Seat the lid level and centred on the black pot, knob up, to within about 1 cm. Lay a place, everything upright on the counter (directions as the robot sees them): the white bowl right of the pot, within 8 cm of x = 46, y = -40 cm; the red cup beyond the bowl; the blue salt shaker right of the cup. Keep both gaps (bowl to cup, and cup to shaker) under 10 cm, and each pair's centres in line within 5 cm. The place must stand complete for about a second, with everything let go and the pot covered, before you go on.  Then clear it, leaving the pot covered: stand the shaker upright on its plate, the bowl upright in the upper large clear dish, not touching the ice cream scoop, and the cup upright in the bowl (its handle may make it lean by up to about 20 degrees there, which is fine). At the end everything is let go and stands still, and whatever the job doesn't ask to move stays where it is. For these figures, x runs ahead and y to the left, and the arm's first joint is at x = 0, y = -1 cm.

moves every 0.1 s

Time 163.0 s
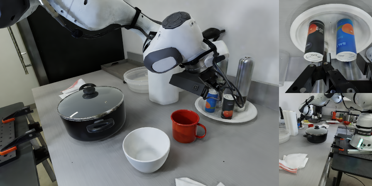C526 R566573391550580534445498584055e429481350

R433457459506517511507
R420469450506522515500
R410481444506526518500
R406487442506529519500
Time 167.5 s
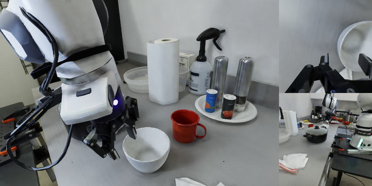C526 R487571321514597517562478575058e398429337

R506530505
R508539506
R510538504
R511534502
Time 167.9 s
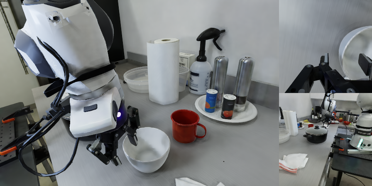C526 R487579323513598517562478575058e403432338

R511525500
R511518499
R510510498500499499460
R508506498500499499460
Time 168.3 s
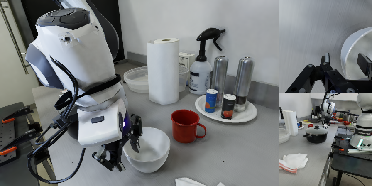C526 R488584324513598517562479575055e407436338

R507504498500499499460
R506503498500499499460
R506503498500499499463
R505503499500499500472
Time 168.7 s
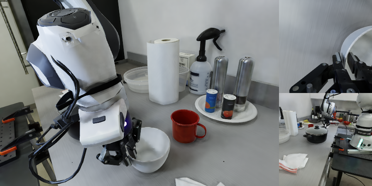C526 R489584324514598517562479576015e407436337

R504504499500499500481
R503503499500500500490
R501503500501500500495
R500503500501500500495
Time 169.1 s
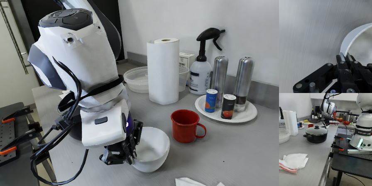C526 R490584323514598517561478576006e407436337

R500503500500500500495
R500503500
R500503501
R500503501
R500503501
R500493500
R500483500
R500475501
R500466501
R499462501
